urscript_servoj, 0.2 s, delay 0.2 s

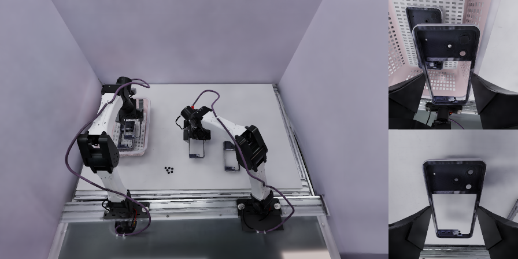R joints 42 120 99 -57 10 41, 323 -24 70, 27 1 -96, -1 -100 -2, 80. L joints -2 109 105 -71 -3 -8, 386 291 163, 27 5 -96, 10 -99 -2, 80. Camera -158 5 961, 52 -2 -85, -3 -100 1
servoj([0.7245, 2.0862, 1.7280, -0.9986, 0.1730, 0.7215]) # right
rq_move(31) # right
servoj([-0.0433, 1.9034, 1.8312, -1.2317, -0.0568, -0.1359]) # left
rq_move(31) # left

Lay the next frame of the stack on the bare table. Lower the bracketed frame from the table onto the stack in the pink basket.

servoj([0.8238, 2.4475, 2.2181, -1.1610, 0.1961, 0.8156]) # right
rq_move(71) # right
servoj([0.1412, 1.9642, 1.6188, -0.9658, 0.0154, 0.0801]) # left
rq_move(72) # left
